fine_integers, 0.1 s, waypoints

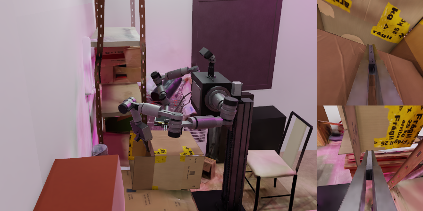R 292 24 180, 18 92 -36, 98 -15 10, 0. L 426 296 224, -27 -2 -96, 39 -91 -9, 0. Camera 527 1773 1033, -10 -93 -34, -99 11 0
29206,2430,17981,-15816,-14545,-11870,0,42637,29622,22431,-30089,-6404,4199,0

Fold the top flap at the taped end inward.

29224,2394,17956,-15814,-14542,-11885,0,43106,28934,23536,-29951,-6326,4271,0
